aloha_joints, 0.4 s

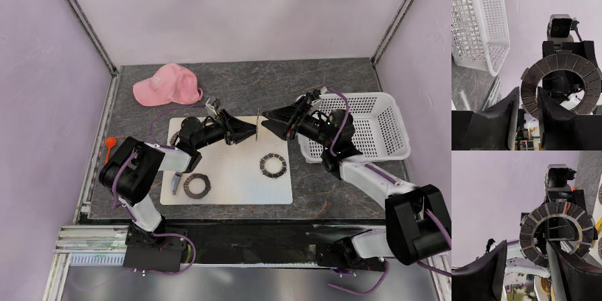R joints 22 83 43 41 -38 86, 312 -24 277, 47 88 3, 8 -1 -100, 47. L joints -24 99 35 66 37 -88, 322 19 200, 48 -88 4, -7 1 100, 20. Camera -133 5 945, 44 10 -89, 11 -99 -6
[-0.420, 1.729, 0.614, 1.159, 0.654, -1.532, 0.24, 0.393, 1.456, 0.750, 0.724, -0.662, 1.506, 0.57]

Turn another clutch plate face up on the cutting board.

[-0.420, 1.729, 0.614, 1.159, 0.654, -1.532, 0.00, 0.446, 1.480, 0.776, 0.717, -0.583, 1.504, 0.59]
